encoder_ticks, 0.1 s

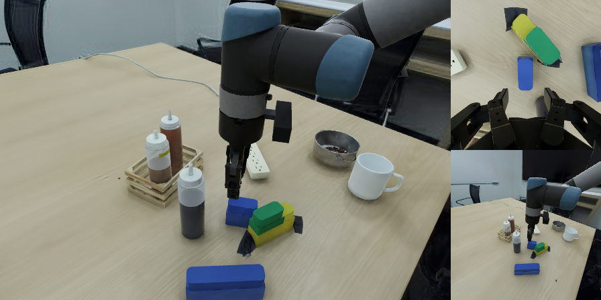R joints -156 -63 101 -129 -90 162, 497 367 113, 1 0 -100, -67 74 0, 53. Camera 194 640 473, 64 -51 -58, -60 -80 4
273,1333,3200,585,1023,3887,53

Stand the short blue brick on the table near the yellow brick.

272,1350,3207,562,1023,3887,52
